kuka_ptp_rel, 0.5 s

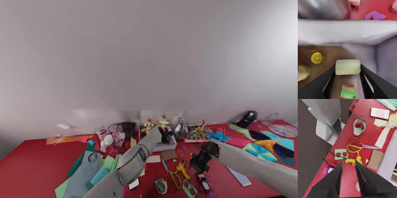R joints -26 -67 58 111 1 3 70, 350 -231 200, -29 41 -86, 82 57 0, 34. L joints 45 -4 -57 -24 -6 11 48, 660 -140 27, 6 -52 -85, -99 -12 1, 55. Torso joints -157. Base. Camera 153 62 894, 84 -1 -55, -1 -100 0

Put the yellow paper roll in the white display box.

R: GRIP(33.8)
L: PTP_REL {A1 0.01, A2 0.11, A3 -0.03, A4 -0.45, A5 -0.07, A6 -0.15, A7 -0.38}
L: GRIP(68.9)
